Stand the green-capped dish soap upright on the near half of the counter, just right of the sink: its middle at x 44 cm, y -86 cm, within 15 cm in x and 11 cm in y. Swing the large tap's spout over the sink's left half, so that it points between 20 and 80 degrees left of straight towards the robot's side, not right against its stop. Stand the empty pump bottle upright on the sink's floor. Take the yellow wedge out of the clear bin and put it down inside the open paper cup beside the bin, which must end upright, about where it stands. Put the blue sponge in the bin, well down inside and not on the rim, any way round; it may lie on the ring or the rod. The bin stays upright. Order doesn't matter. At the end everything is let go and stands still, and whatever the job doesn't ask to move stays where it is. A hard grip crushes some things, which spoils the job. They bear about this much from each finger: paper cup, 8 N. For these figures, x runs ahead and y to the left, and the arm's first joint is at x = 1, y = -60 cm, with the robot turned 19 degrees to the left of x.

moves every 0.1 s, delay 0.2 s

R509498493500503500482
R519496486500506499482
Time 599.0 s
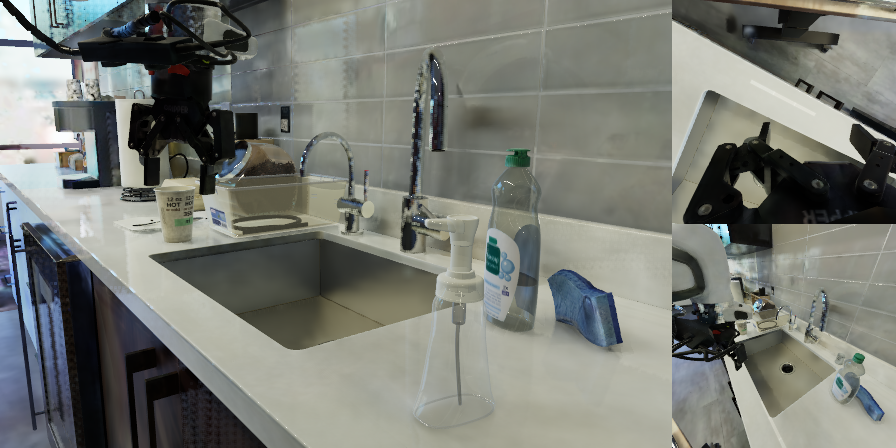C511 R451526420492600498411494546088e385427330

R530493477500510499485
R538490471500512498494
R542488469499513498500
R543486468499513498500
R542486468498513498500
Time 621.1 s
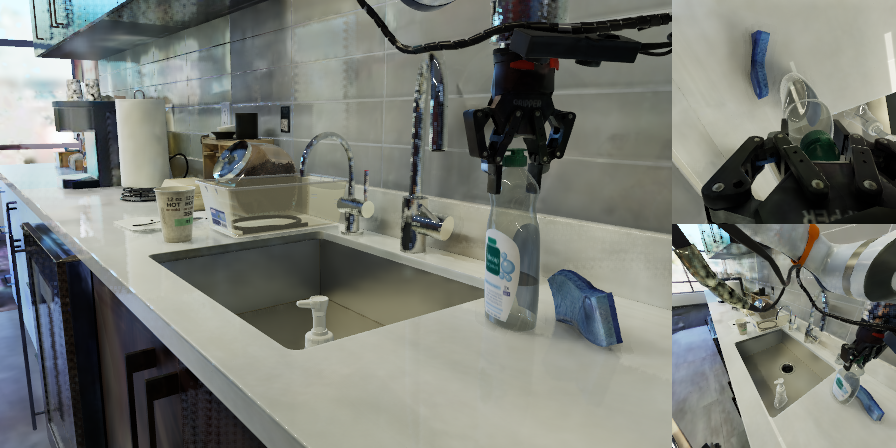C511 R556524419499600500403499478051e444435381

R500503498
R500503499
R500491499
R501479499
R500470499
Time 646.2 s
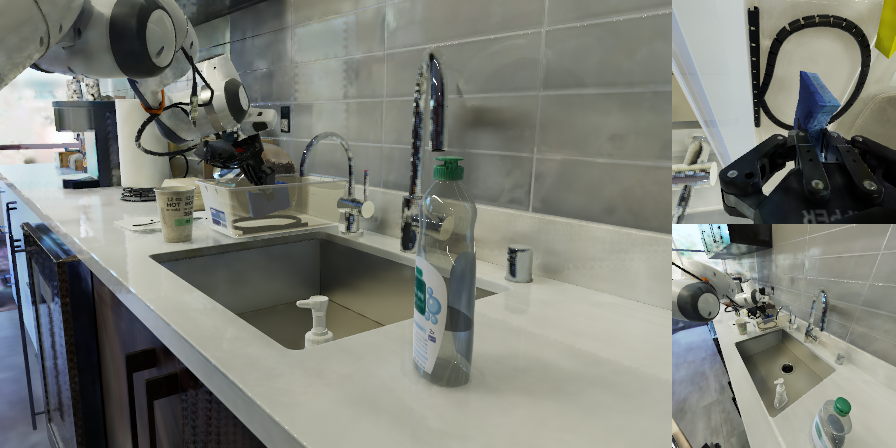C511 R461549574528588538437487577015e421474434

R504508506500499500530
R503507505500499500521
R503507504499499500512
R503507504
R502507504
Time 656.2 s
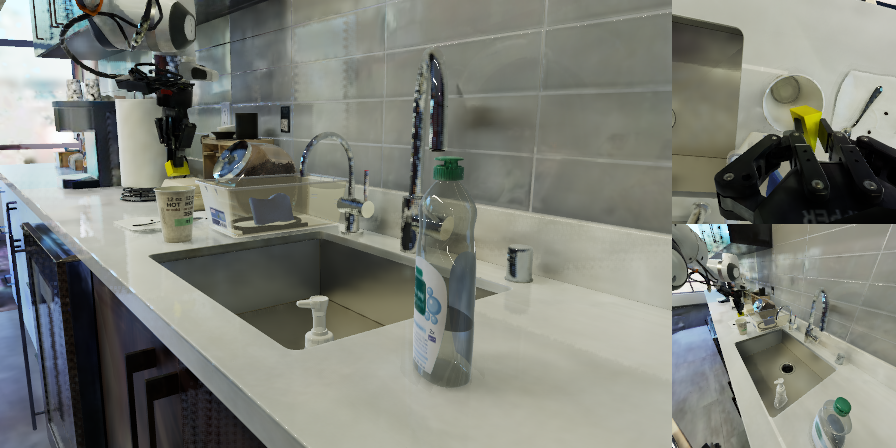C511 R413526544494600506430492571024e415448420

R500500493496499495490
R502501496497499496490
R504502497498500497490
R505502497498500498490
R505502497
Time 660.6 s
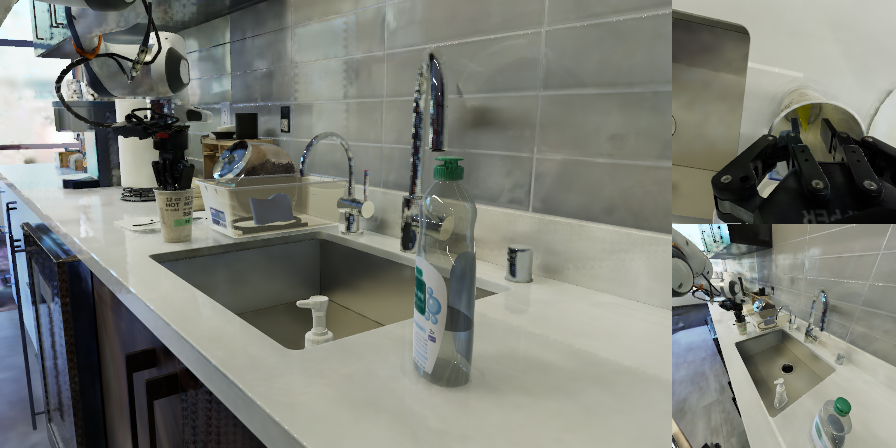C511 R414548541500600500428500570031e414452424

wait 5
R500487501
R500475501
R500458501
R499445499
R508441490500499500540
R516442483502498499540
R525452475503497499540
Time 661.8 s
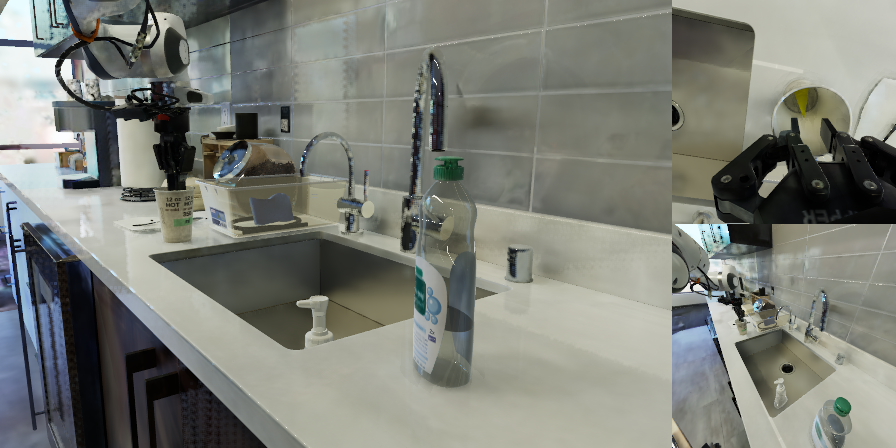C511 R416534541502600502429500571034e414448420

R532462469503496498533
R535473465503495498524
R534479465504495498515
R532482466504495498507
R531482466505494497500
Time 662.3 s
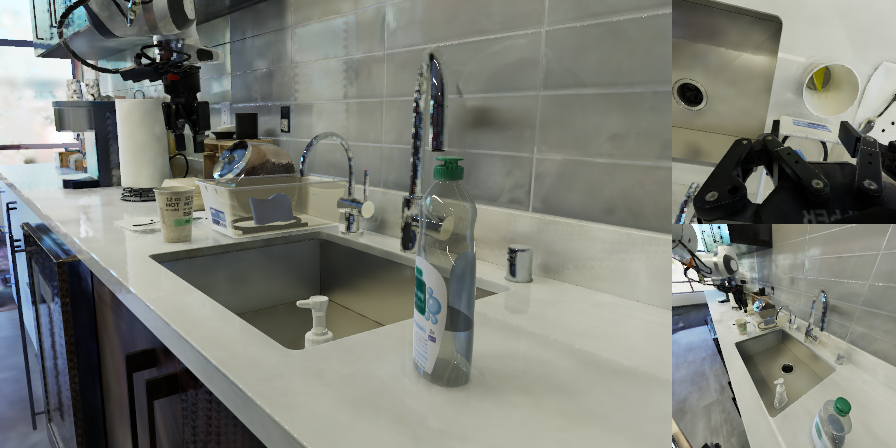C511 R428518534506599508428499569076e414438410

R530481467505494497500
R529481467505494497500
R529480467505494497500
R530480468506494497500
R530480468506495497500
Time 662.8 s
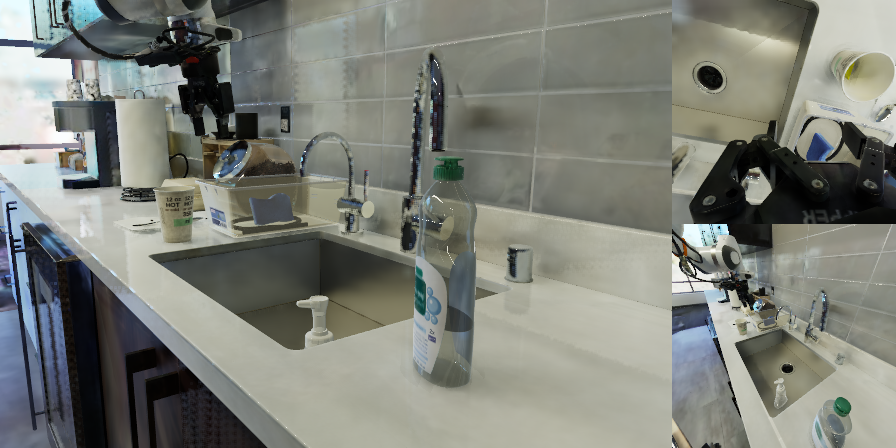C511 R440510525511598514425499567075e414430399

R530480469506495497500
R529480469506494497500
R529480470506494497500
R529480471506494496500
R529480472506494496500
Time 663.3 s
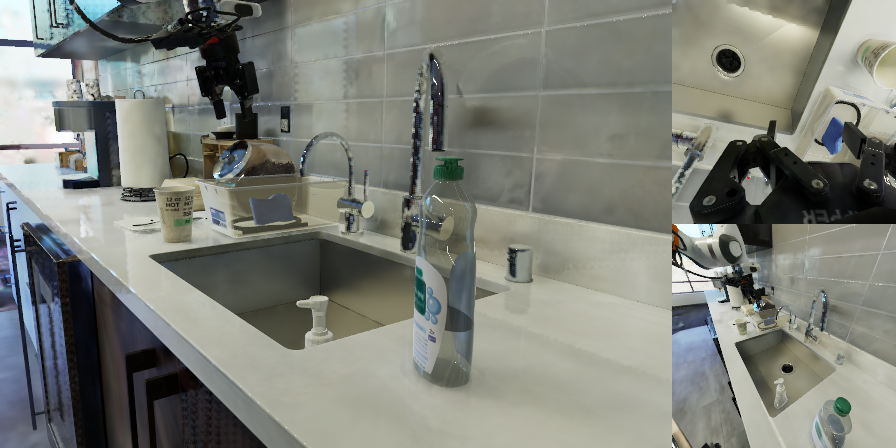C511 R454502515515597521423498564075e411425386

R529480472506494496500
R529480473506494496500
R529480473506494496500
R529480474505494496500
R529480474505494496500
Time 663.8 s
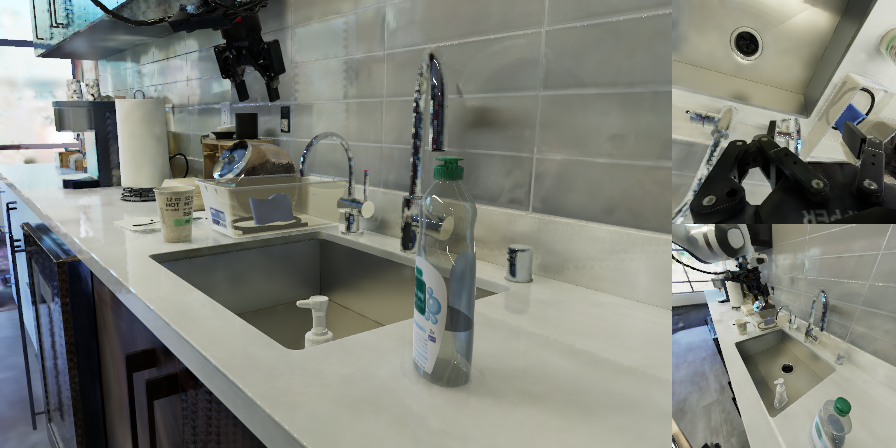C511 R467494505520594529421498561075e408421376

R529479475506493496500
R530479476506493496500
R530479476506494496500
R530480477506494496500
R531481478505494496500
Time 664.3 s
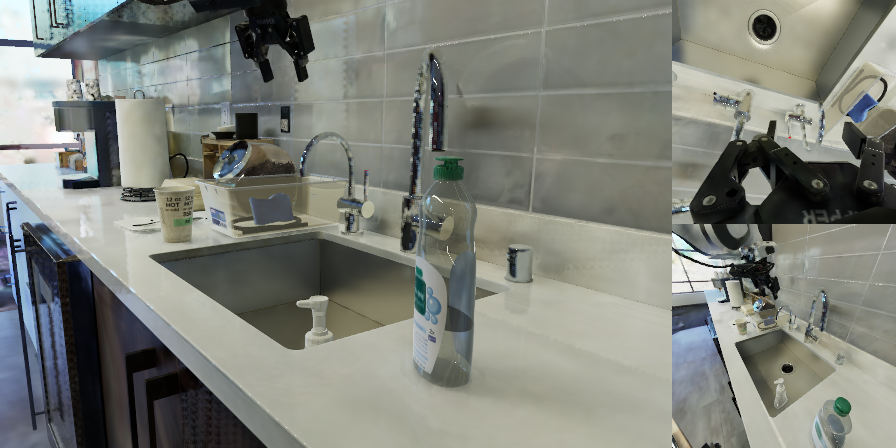C511 R482484494523590537418498558075e405420368

R532482478505494495500
R533482479505494495500
R535484480504494496500
R536485481504495496500
R537486483504495496500
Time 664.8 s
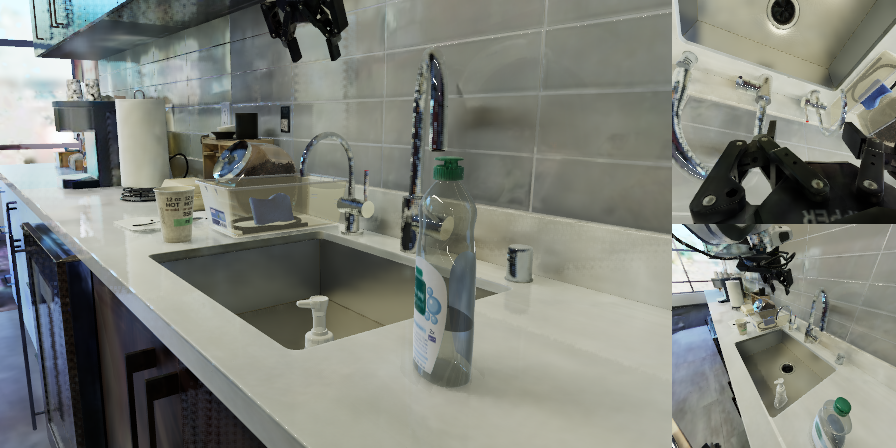C511 R494477485526587543416498555075e404419363

R538487485503495497500
R540487486503495497500
R542487488502495497500
R545488490502495497500
R547491492501496498500
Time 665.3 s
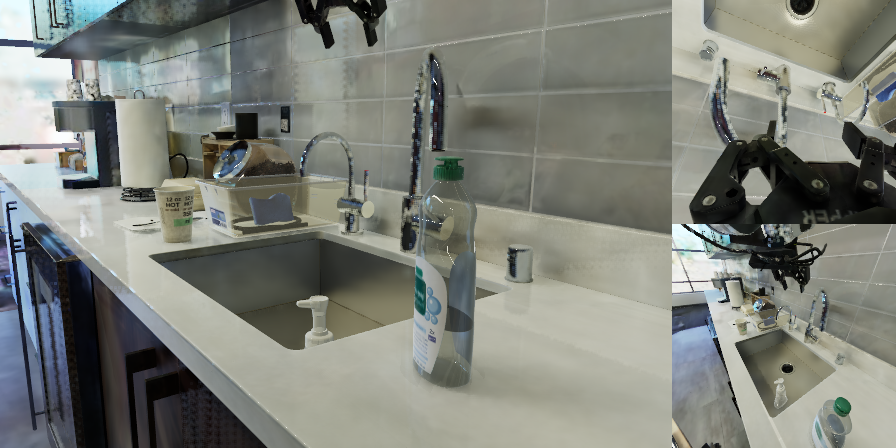C511 R510472474528583548415498553075e406419361

R547493494500496498500
R535496500499496499500
R531497502499496499500
R528498504499496500500
R527498503499496500500
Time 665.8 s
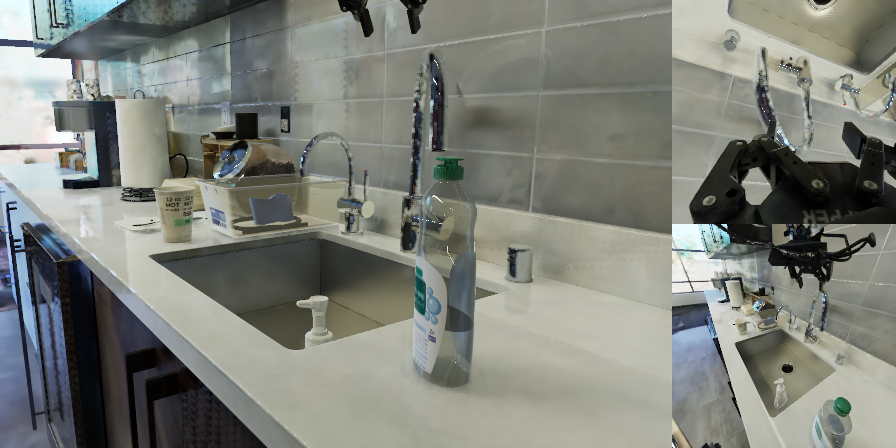C511 R524470467530582550415499553075e410420363

R526498503499496500500
R523499504499496500500
R519499505498496500500
R516499506498496500500
R514499507499496500500
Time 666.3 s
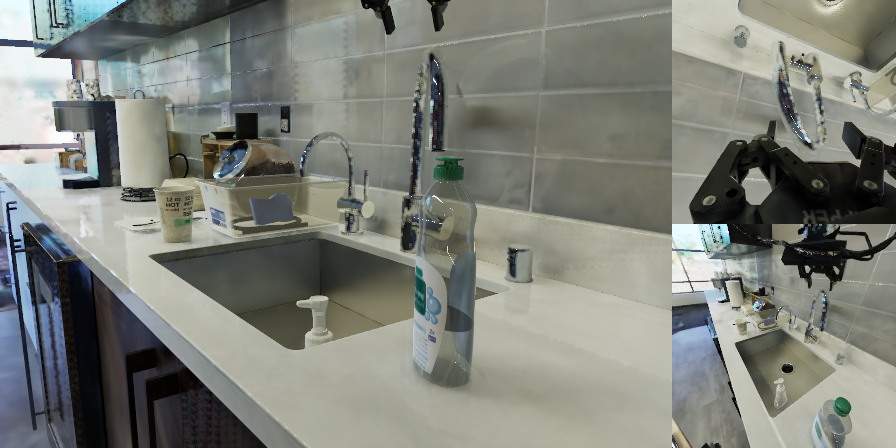C511 R532469465530581550415499553075e413420366

R513499507499496500500
R513500506499496500500
R513500506499496500500
R511500507499496500500
R509500507499496500500
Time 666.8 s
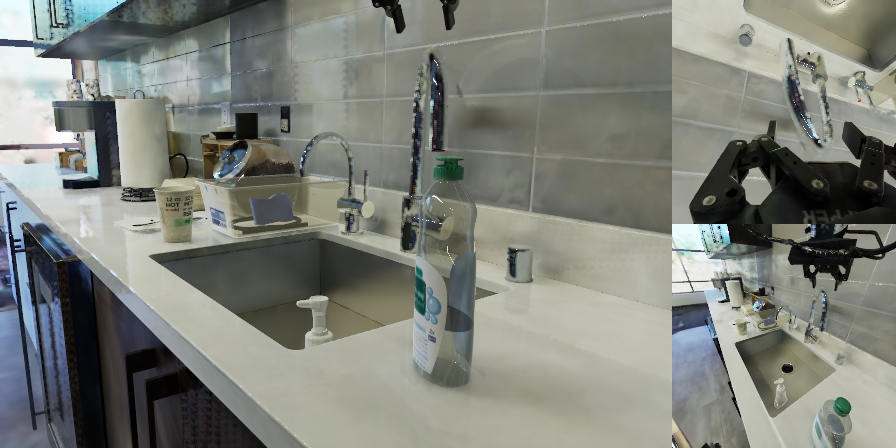C511 R535469464529581550415499552075e415421367

R506500508498496500500
R505500509498496500500
R504500509499496500500
R504500508499496499500
R504501507499497500500
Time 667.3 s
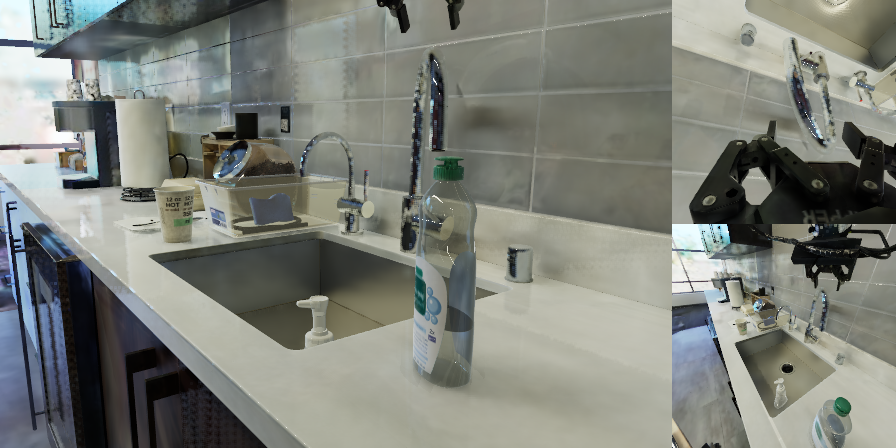C511 R536469464529582550415499552075e416421368

R503501505
R502500504
R501499502
hold
hold
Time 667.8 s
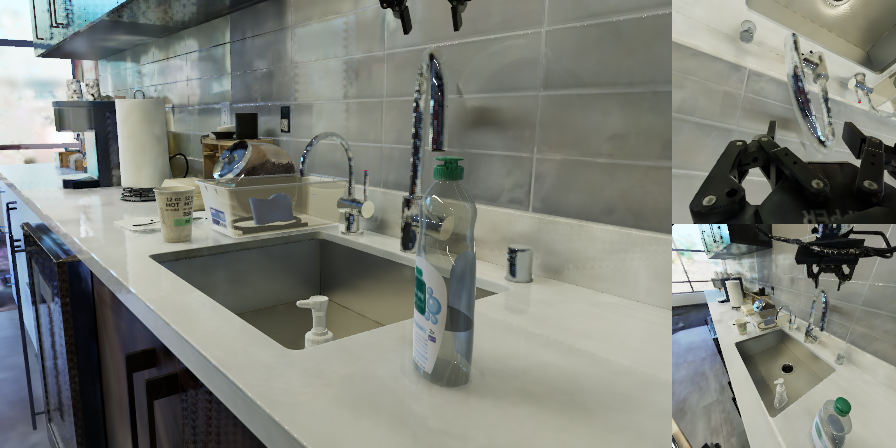C511 R538469466528582550413499549075e418422370

R498500499
R498500499
R498500499
R498500499
R498500499
R498500499
R498500499
R501510505
R503520511
R506532519
R510540525
R513541527
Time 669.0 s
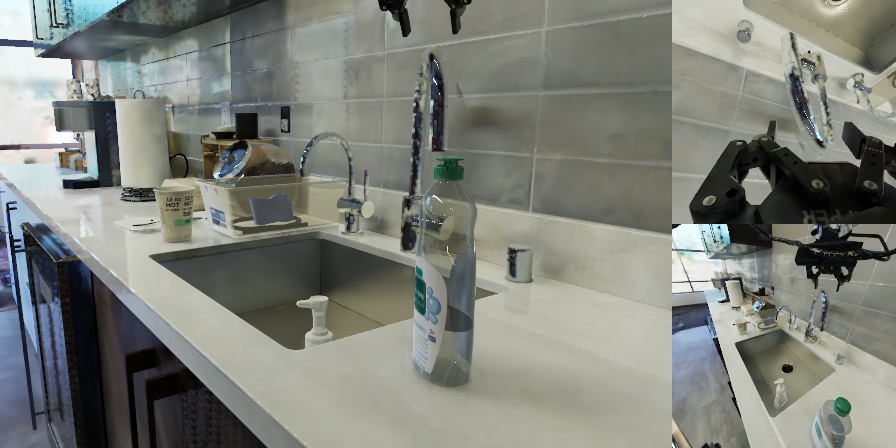C511 R537472468526583550413498549075e419422372

R506531523500502497500
R498520519500502497500
R489509515501503497500
R483502511501504498500
R474500509500506498500
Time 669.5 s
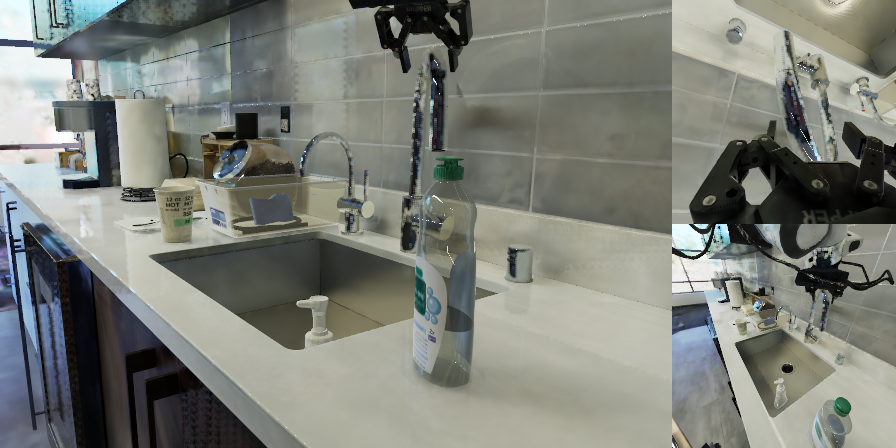C511 R537483476526583550413498549075e422424376

R466499507500508498500
R454499512500509498500
R447499517500510499500
R443500520500510499500
R445501525501510499500
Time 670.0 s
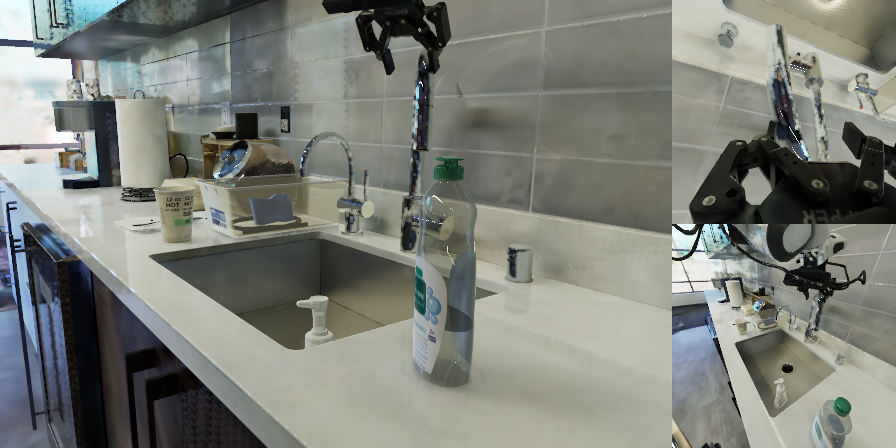C511 R529483479531583547418499557076e417422374

R449502528501510498500
R454502530501510498500
R459502534501511498500
R463502538502511498500
R467502540502511498500
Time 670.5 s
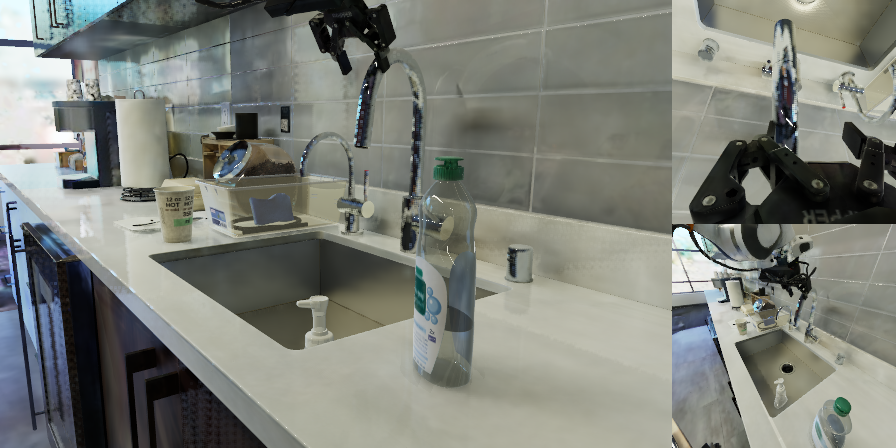C511 R511483488537583542425500566076e412421371

R472503544501510499500
R478502548501510499500
R482502551500511499500
R488502555500511499500
R492502558500511499500
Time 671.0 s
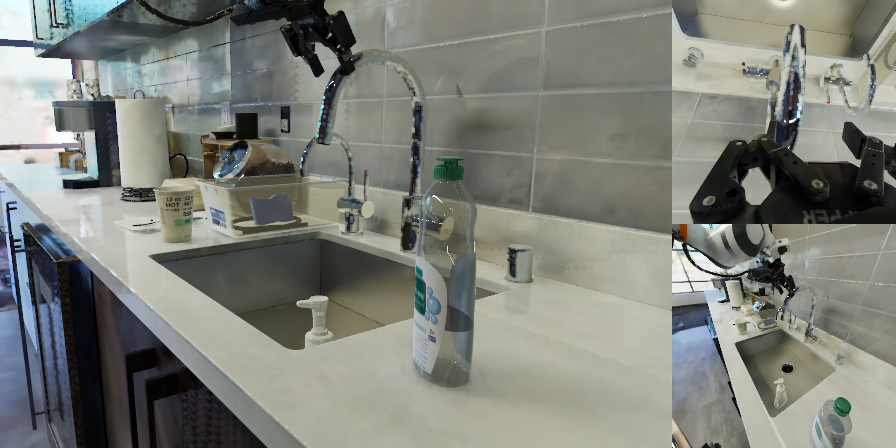C511 R499483501542582538434499575076e412422376

R496502560500510499500
R499501554500509499500
R502499548500508498500
R499487528500506498500
R496476511501504497500
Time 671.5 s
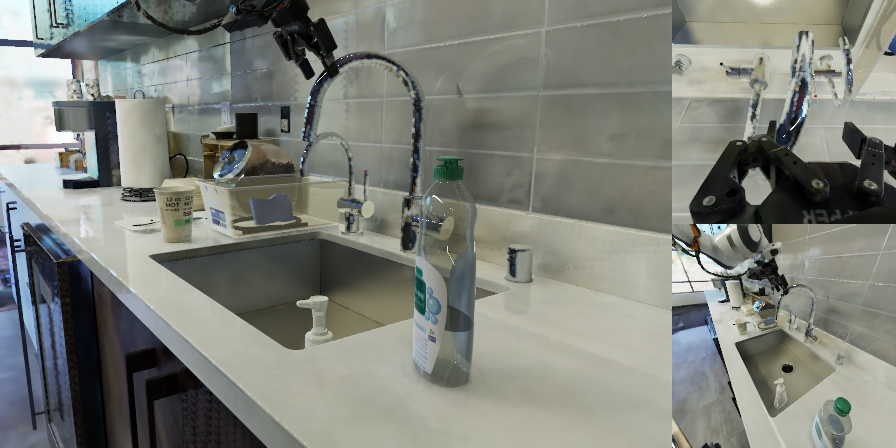C511 R495483517545583532443499582076e415425386

R486457495501502497513
R476441485501501497513
R471441480500501497510
R470447479
R478466485
